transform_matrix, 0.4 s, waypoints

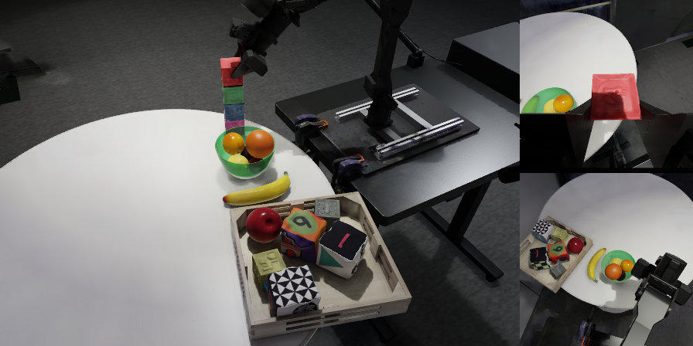R 413 -138 195, 62 -24 -75, -36 -93 0, 43. Camera 822 775 741, -35 -65 -67, -88 47 0
matrix: 0.696 -0.358 0.622 0.413 -0.269 -0.934 -0.237 -0.138 0.666 -0.003 -0.746 0.195; gripper: 0.043

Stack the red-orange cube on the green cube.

matrix: 0.698 -0.352 0.624 0.413 -0.264 -0.936 -0.232 -0.139 0.665 -0.003 -0.746 0.193; gripper: 0.068
